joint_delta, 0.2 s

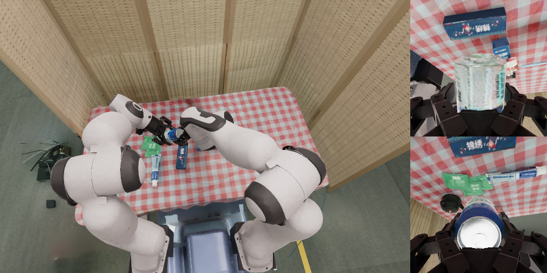R joints 37 -1 -3 -139 81 153 25, 451 104 245, 20 68 -70, -96 28 -1, 64. L joints -19 4 23 -132 -47 110 -88, 456 135 217, -17 -69 -71, 97 -25 1, 70. Camera -96 -2 1202, 49 -3 -87, -4 -100 1

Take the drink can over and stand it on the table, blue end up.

R498503498502501497496460 L501502499502501495497514
